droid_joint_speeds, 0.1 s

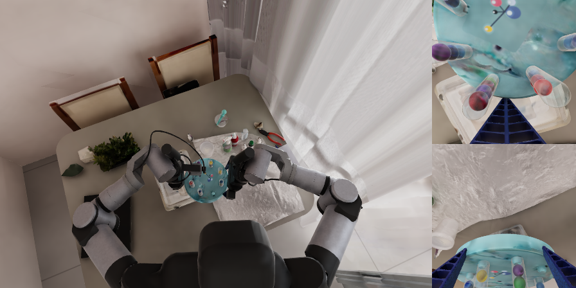R joints -70 -51 59 -104 -81 70 75, 370 -30 164, 4 31 -95, -99 15 0, 103. L joints -57 54 -41 -103 74 89 127, 392 145 165, 6 -22 -97, -100 2 -7, 1. Camera 69 1 1330, 37 0 -93, -4 -100 -2

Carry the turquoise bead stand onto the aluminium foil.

[0.07, -0.11, -0.03, -0.09, -0.02, -0.02, 0.00, 0.00, -0.04, -0.08, -0.05, 0.00, -0.05, 0.00, 0.00, 0.97]
